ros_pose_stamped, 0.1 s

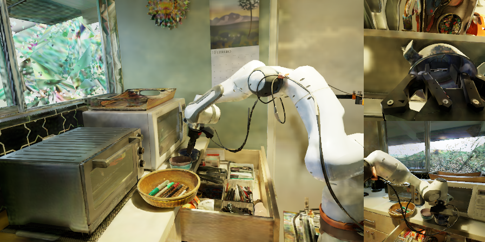R 627 -411 261, 25 4 -97, -17 99 0, 45. Camera 190 756 741, 36 -90 -22, -93 -36 -5
pose: {position: {x: 0.6267, y: -0.4114, z: 0.2607}, orientation: {x: -0.086, y: 0.988, z: 0.012, w: 0.128}}
gripper: {position: 0.0445}

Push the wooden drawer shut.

pose: {position: {x: 0.6115, y: -0.4139, z: 0.3054}, orientation: {x: -0.087, y: 0.987, z: 0.012, w: 0.137}}
gripper: {position: 0.0441}
